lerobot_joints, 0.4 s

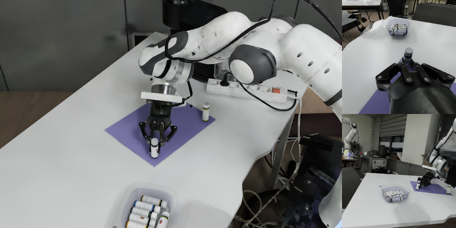R joints -9 65 -10 -72 51 91 29, 603 14 34, -29 77 -57, 94 35 1, 23. Camera 112 762 962, 38 -66 -65, -87 -50 0
{"j1.pos": -8.5, "j2.pos": 64.9, "j3.pos": -10.1, "j4.pos": -72.3, "j5.pos": 50.6, "j6.pos": 90.6, "j7.pos": 29.2, "grip.pos": 26}

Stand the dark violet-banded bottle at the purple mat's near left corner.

{"j1.pos": -8.7, "j2.pos": 65.1, "j3.pos": -10.1, "j4.pos": -71.9, "j5.pos": 50.7, "j6.pos": 90.2, "j7.pos": 29.9, "grip.pos": 0}
